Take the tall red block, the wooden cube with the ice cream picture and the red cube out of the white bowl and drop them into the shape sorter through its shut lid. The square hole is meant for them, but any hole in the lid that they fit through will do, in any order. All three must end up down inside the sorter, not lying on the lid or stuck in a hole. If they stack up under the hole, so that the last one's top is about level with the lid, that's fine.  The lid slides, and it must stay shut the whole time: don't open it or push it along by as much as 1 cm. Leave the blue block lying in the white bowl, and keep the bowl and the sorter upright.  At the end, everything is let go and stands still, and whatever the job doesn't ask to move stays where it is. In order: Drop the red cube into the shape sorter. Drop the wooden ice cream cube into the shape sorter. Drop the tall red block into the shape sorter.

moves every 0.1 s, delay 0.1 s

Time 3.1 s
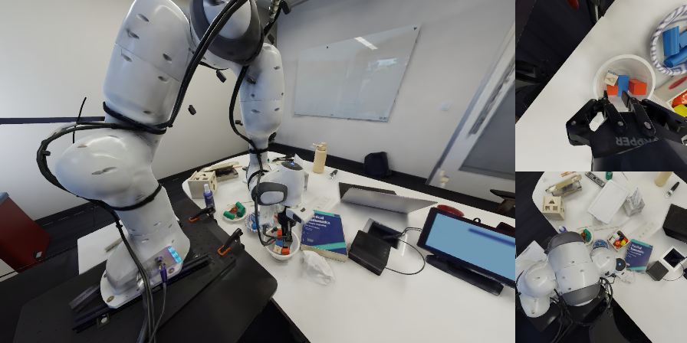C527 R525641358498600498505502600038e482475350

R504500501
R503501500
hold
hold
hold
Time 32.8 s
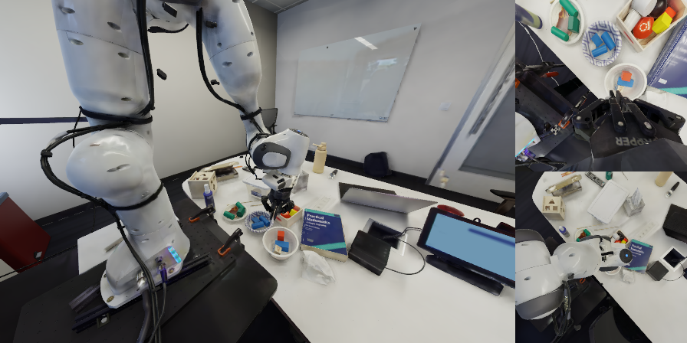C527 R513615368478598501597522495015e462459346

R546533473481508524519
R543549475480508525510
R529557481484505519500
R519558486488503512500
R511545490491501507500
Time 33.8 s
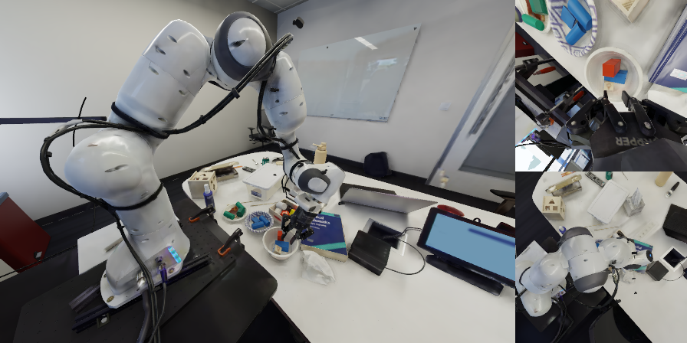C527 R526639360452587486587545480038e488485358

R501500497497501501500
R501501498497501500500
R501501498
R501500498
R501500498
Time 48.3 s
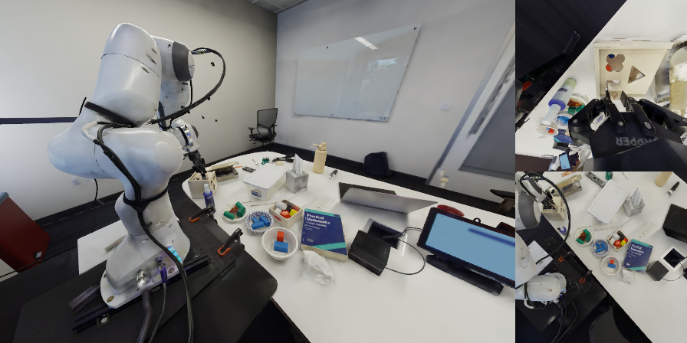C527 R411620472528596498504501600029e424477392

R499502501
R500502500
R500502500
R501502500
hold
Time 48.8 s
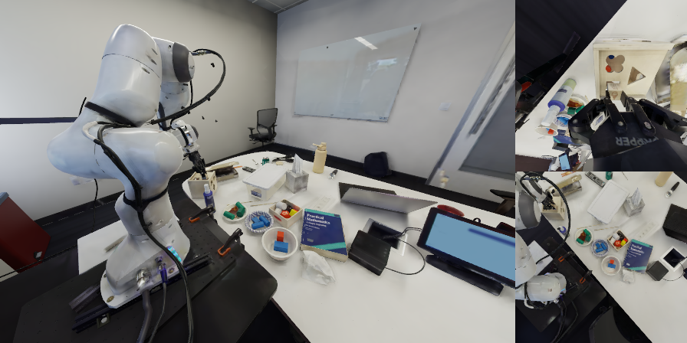C527 R411621472528596498504501600029e424477393

R500502500
hold
hold
R500501500
R500501500
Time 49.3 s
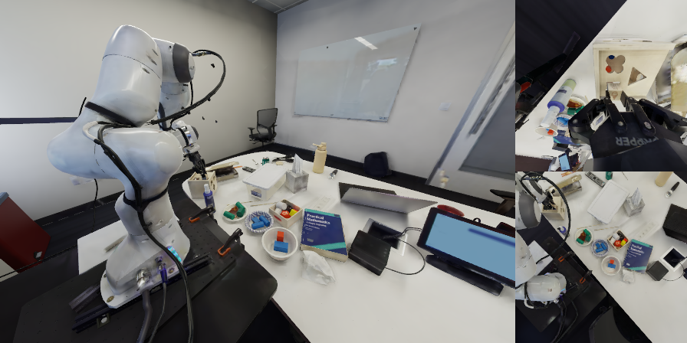C527 R411622472528596498504501600029e424478393

R500502500
R500502500
R500502500
R500503500
R500504500
R500505500
R500506501
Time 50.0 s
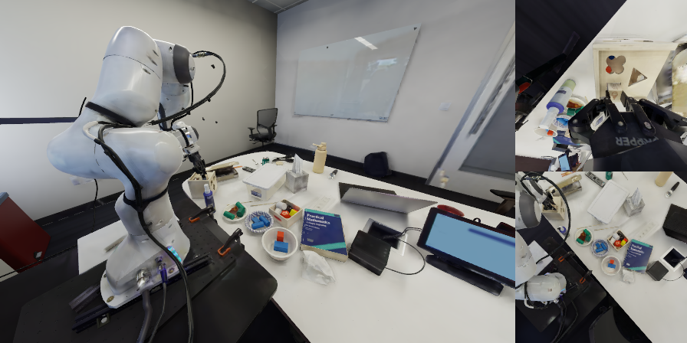C527 R411623472528596498504501600029e424478393

R500504501
R500503501
hold
hold
R500499500500500500514
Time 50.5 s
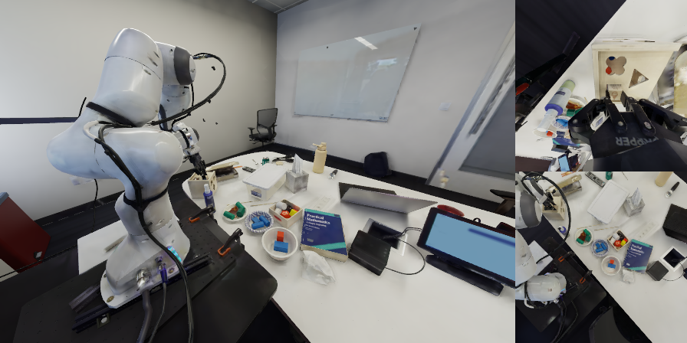C527 R411624472528596498504501600029e424479394

R500499500500500500509
R500499500500500500509
hold
hold
hold
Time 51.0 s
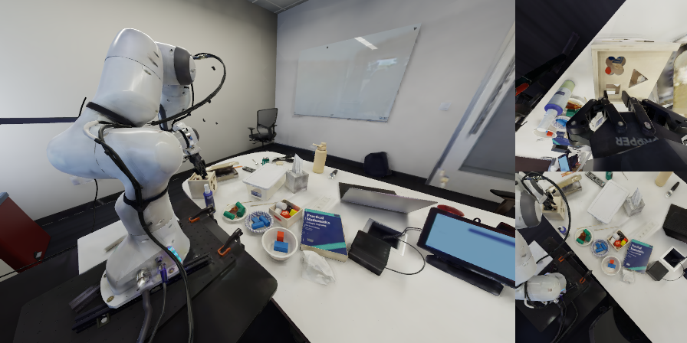C527 R411624473528596498504501600038e424479394

hold
hold
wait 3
R500488497
R500476495
R511461485500495501500
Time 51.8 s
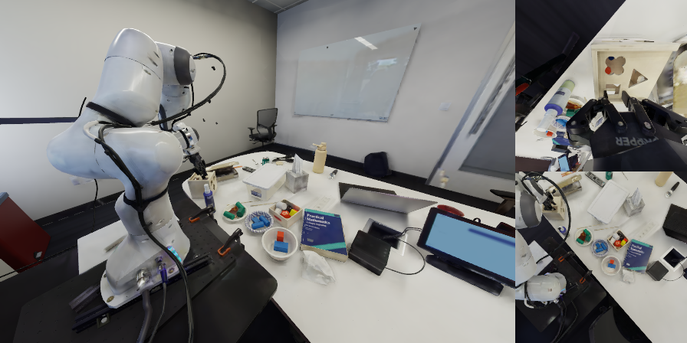C527 R411624473528596499504500600038e424478393

R522449472499490502500
R541453451498484503508
R556461435498481505508
R565473424498478506506
R568481419498477506500
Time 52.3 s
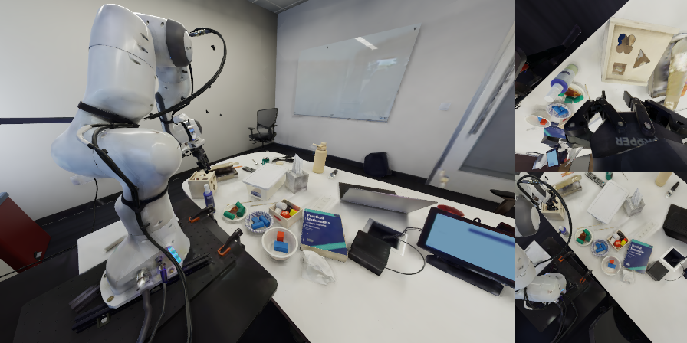C527 R422611466526596503489500599046e428468382

R567486418498476506500
R566488420498475505500
R564489422498475504500
R564490424499475504500
R563491426499475504500
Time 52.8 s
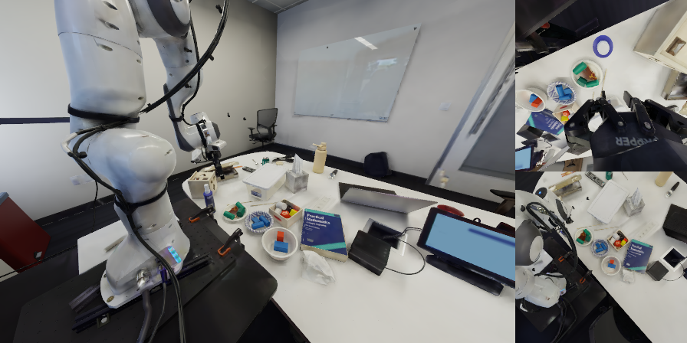C527 R450609441518598506461501592046e437457365

R563492427498475504500
R562493428498475504500
R562493430498475504500
R562494430498475503500
R564496429497474503500
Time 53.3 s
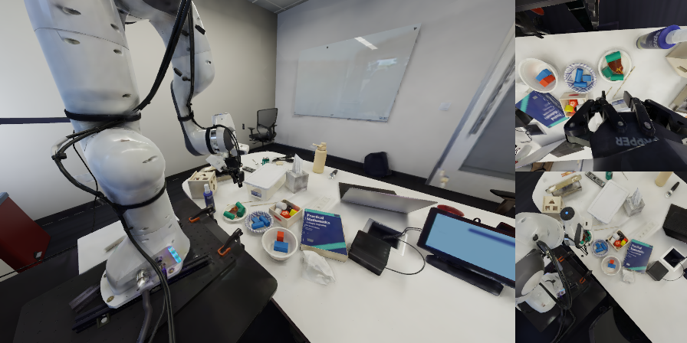C527 R475608418510599507436501577046e442453352

R567499426497473503500
R569502424497472503500
R571508423496472503500
R571514422495471503500
R568527427495472504500
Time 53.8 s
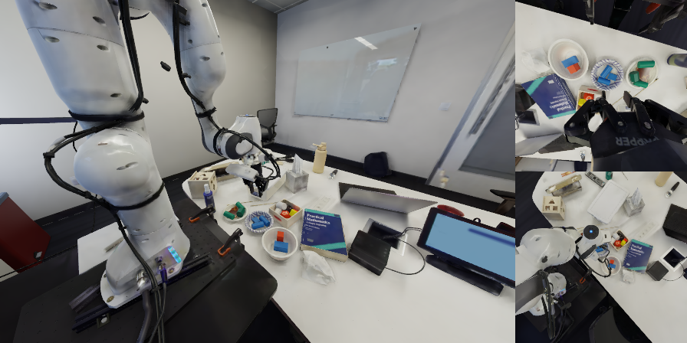C527 R499608395506600506417502555046e447453346

R563538436495474505500
R549553453495476505500
R539564466495478505500
R525567482497484504500
R516566493499489503500
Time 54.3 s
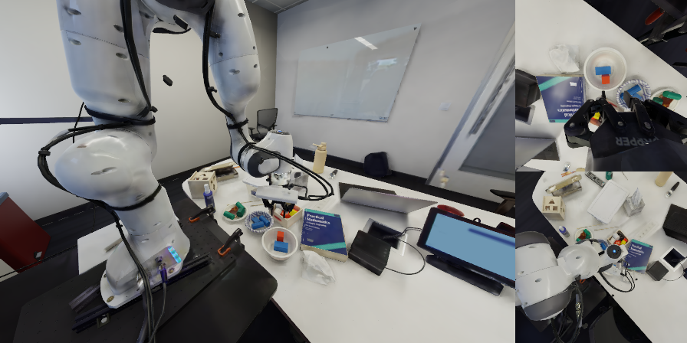C527 R520620373502600500404502529046e465460345

R509555499500494502500
R507543501500496501500
R506529501
R506519501
R505512501
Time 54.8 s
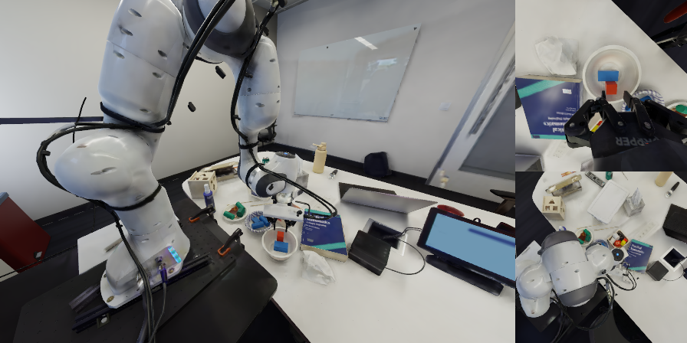C527 R522637372500600500403500524046e480472350

R504508500
R503507500
R502506500
R502506500
R502505500
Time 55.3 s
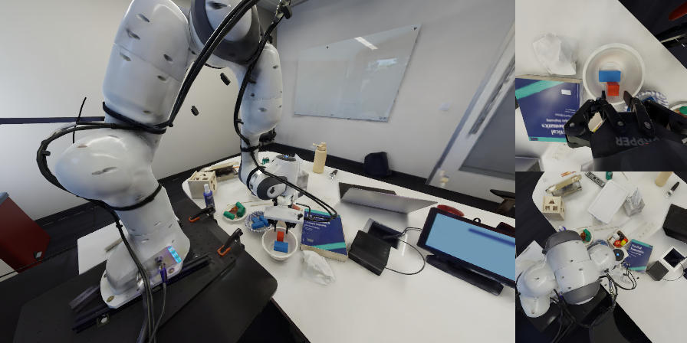C527 R523639372500600500403500523046e482474351

R502505500
R502505500
R501504500
R501504499
R501503499
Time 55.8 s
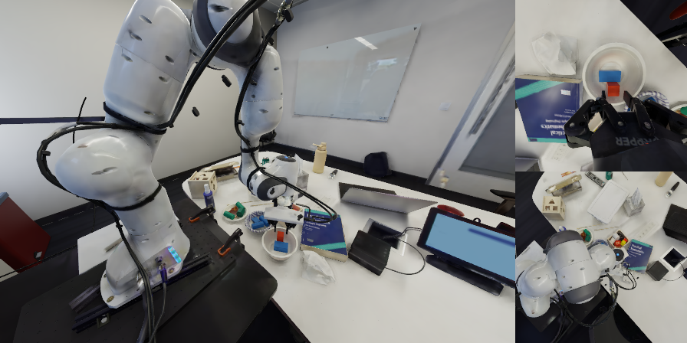C527 R523640372500600500403500523046e482475351

R502503499
R501502500
R501502500
hold
hold
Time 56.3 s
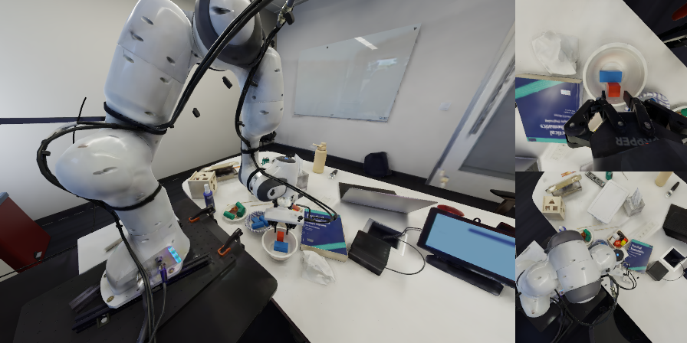C527 R523641372500600500402500522046e483476351

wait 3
R499502499
R498505499
R498507499500501500500
R498509499
R498509499
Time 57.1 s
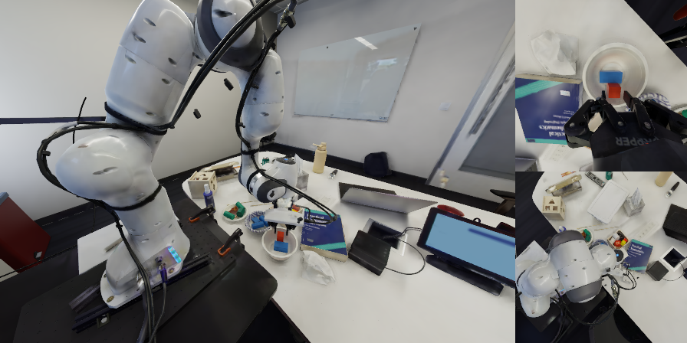C527 R523642372500600500402500522046e483477352

R499509499
R499508500
R500507500
R500506501
R500506501
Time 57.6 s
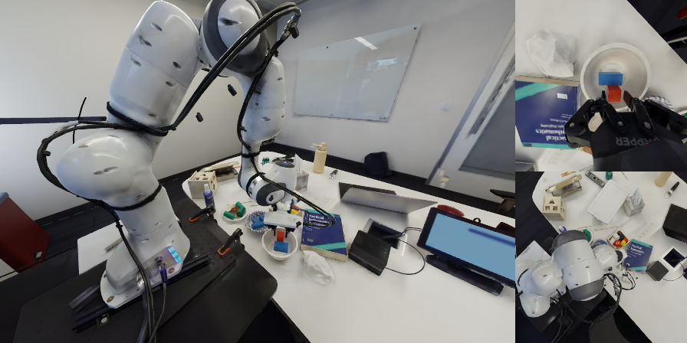C527 R523645371500600500402500522046e485479352

R500505501
R500505501
R500504501
R500504501
R500503500
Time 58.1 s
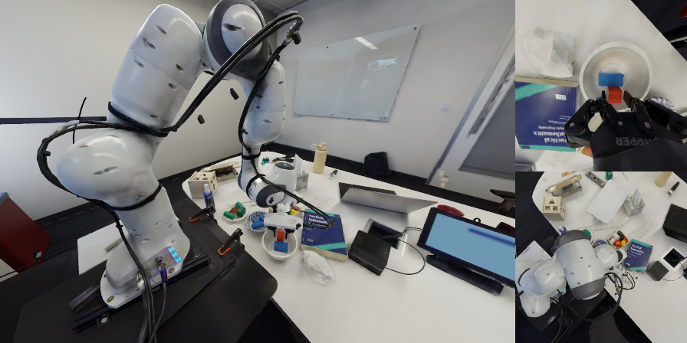C527 R523647371500600500402500521046e486480353

R500503500
R500502500
R500502501
hold
hold
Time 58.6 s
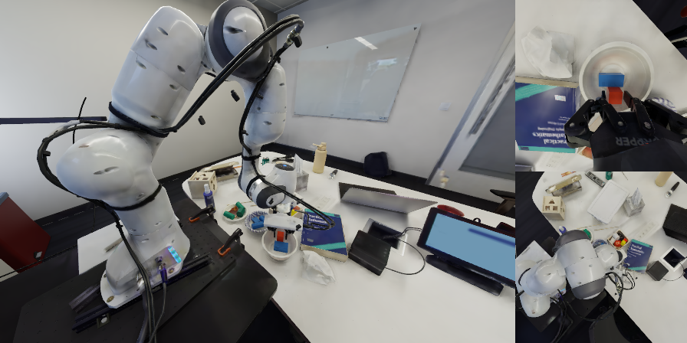C527 R523647371500600500402500521046e486481353

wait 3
R500500500500502500460
R500500500500502500460
R500500500500502500460
R500500500500501500465
R500500500500501500471
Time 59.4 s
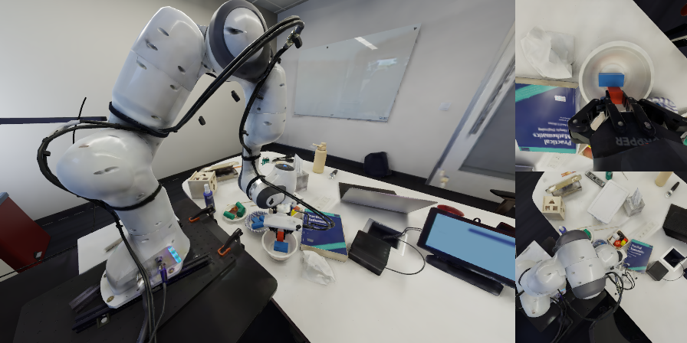C527 R523648371500600500403500523029e486481353

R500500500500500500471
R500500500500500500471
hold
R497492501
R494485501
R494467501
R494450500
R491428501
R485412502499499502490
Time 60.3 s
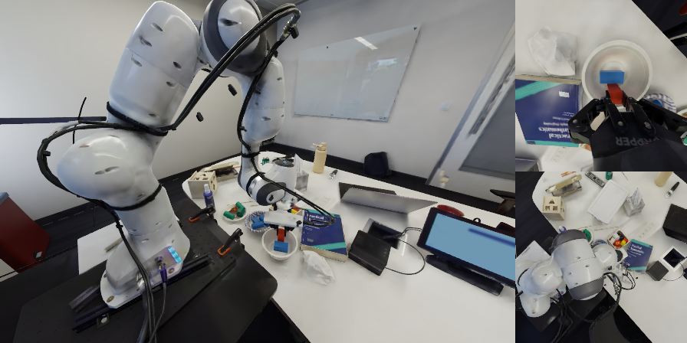C527 R524642372502600500403502523029e482477352

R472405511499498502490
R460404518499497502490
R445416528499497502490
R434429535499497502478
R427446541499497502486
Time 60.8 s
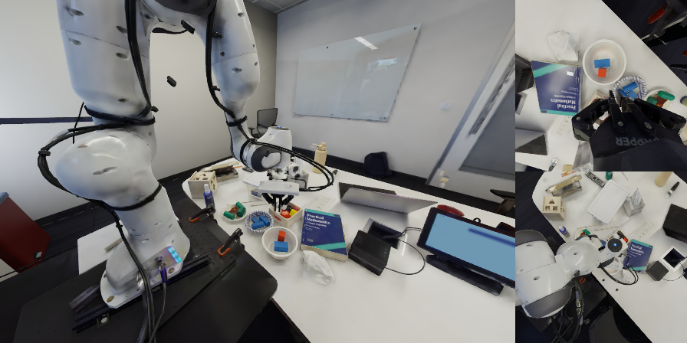C527 R517614382502600501402502520009e461458345

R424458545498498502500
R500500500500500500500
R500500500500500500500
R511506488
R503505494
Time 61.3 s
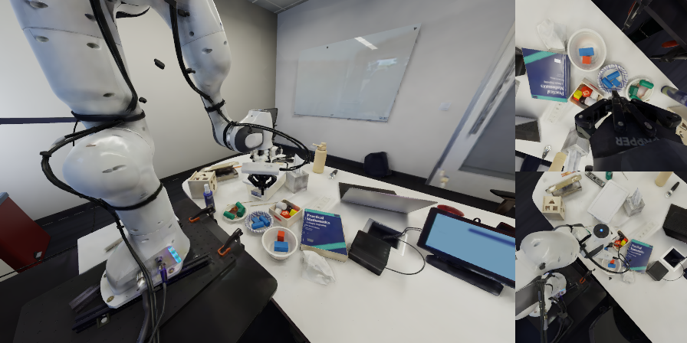C527 R504604393502600501402502519000e446452344

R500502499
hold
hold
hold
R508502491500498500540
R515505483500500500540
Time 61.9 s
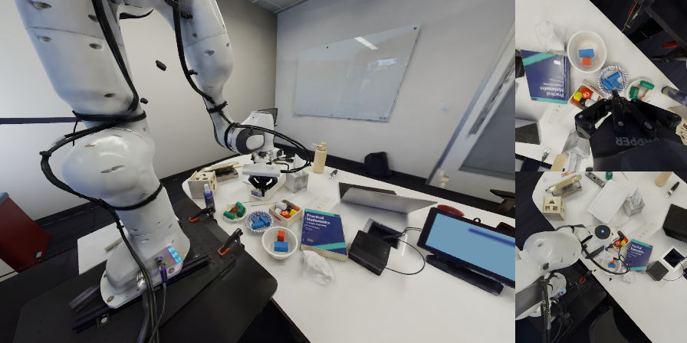C527 R504605393502600501402501519001e448452344

R527514468499503500540
R537522457499504501535
R542537451499506501526
R544549450499506501518
R535559461499506501509
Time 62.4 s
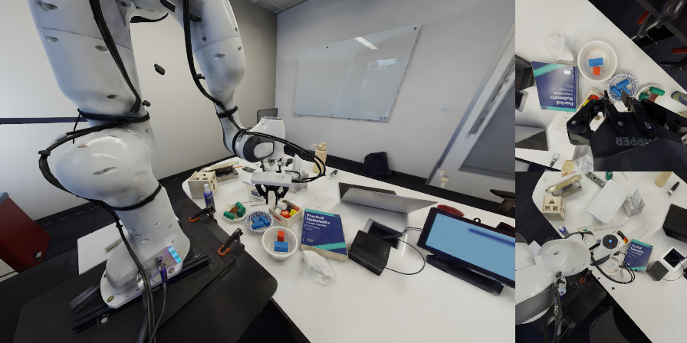C527 R515610381502600500403502523040e455455344

R526566472499505502500
R516563486500503502500
R510557495
R507545499
R506534499
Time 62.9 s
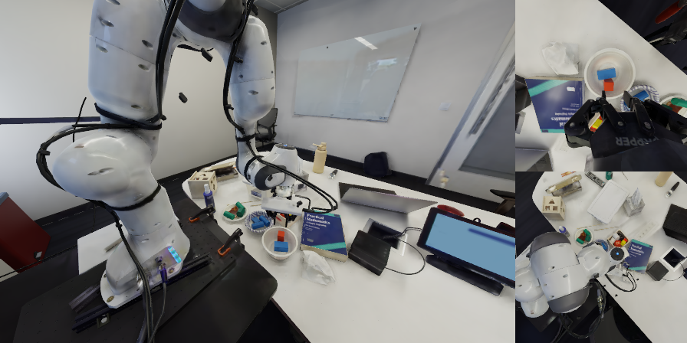C527 R522631372500600500404500528045e475467347

R506522499
R505514498
R504509498
R503506498
R502505498
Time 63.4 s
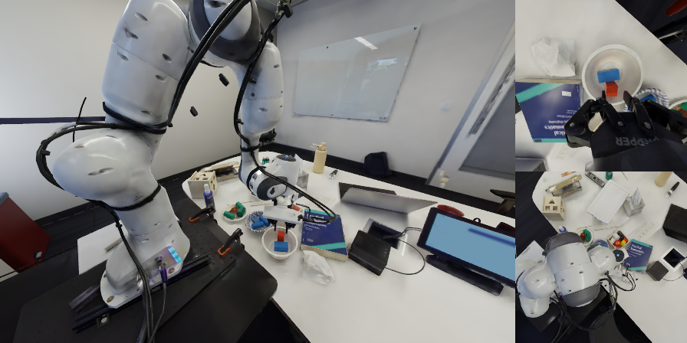C527 R523639372500600501404499528045e482474349

R502504498
R502503498
R502503498
R502502498
R501502497
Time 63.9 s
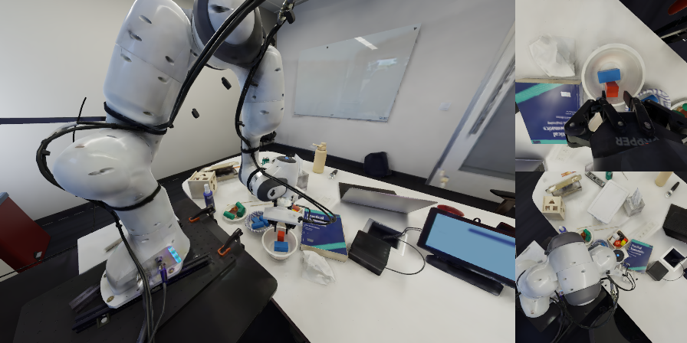C527 R523641373500600501404499528045e483475350

R501501497
R501501497
R501500498
R501500498
hold
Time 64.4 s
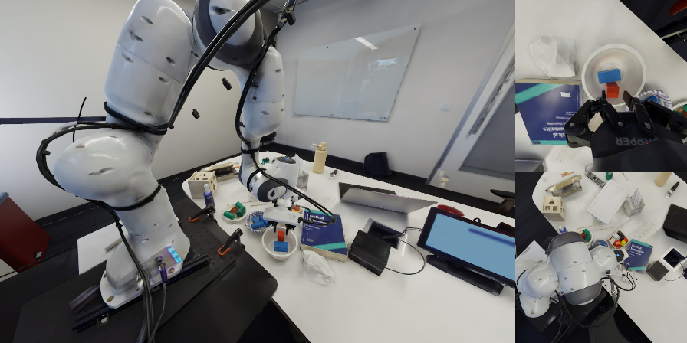C527 R523641372500600501404500528045e483476350

hold
hold
hold
hold
hold
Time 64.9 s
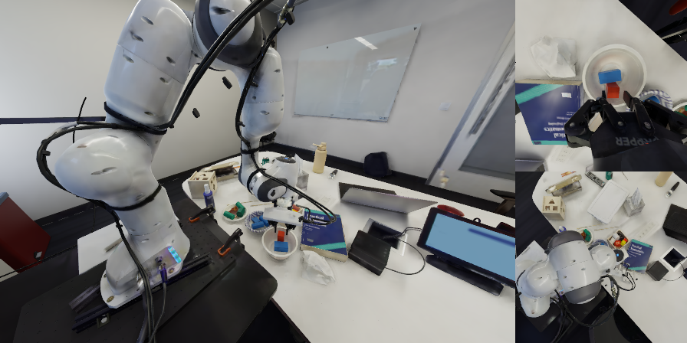C527 R523641372500600500404500528045e483476351

R500503500
R500506500
R501509500
R501508500
R501509501
R502510501
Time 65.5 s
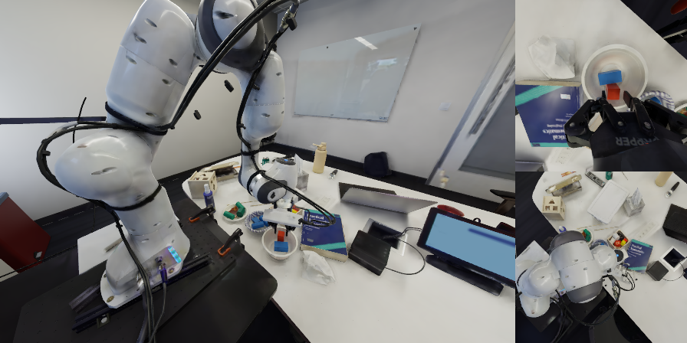C527 R523643372500600500404500528045e484477351

R502508501500501501500
R501507501
R501507501
R501506501
R501506501
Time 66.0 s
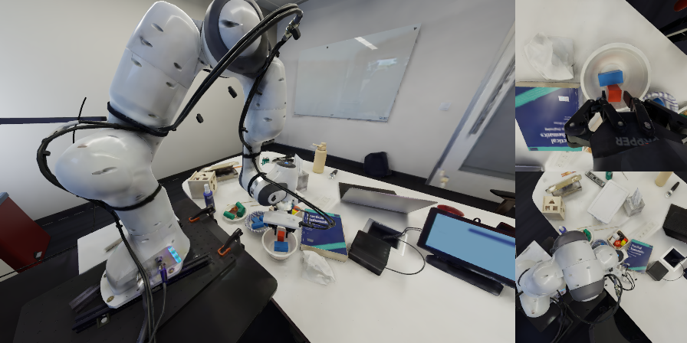C527 R523645372500600500404500529045e486479352

R501506501
R501506501
R501505500
R501505500
R501504500
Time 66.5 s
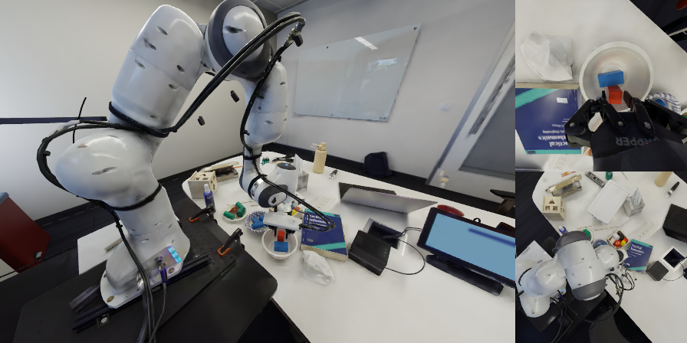C527 R523647372499600500404500529045e487481353

R501503500
R501503501
R501502501
R501502501
hold
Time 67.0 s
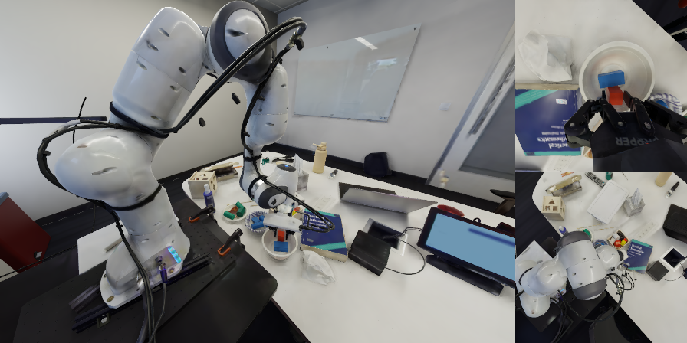C527 R524648372499600500404499529045e487482353

hold
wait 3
R500500500500500500460
R500500500500500500460
R500500500500500500460
R500500500500500500466
